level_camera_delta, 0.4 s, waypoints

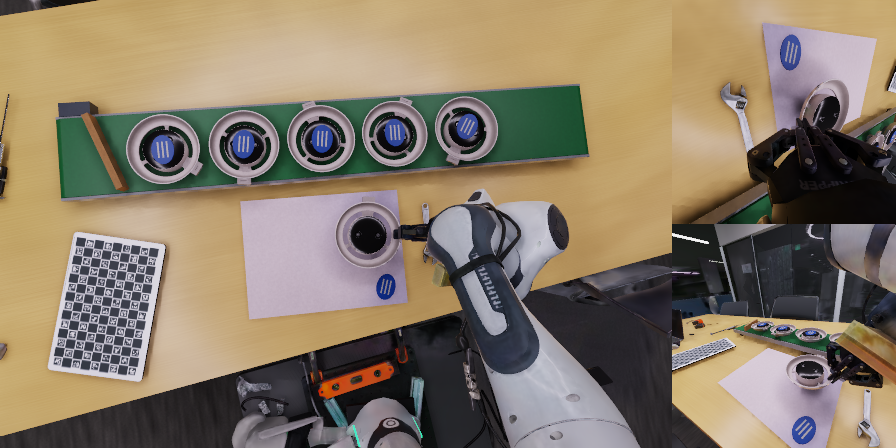R 221 824 27, -46 89 -1, -89 -46 3, 6. Camera 893, 9 99 6, 100 -9 0

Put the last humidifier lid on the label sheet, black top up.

R502525507502497500494
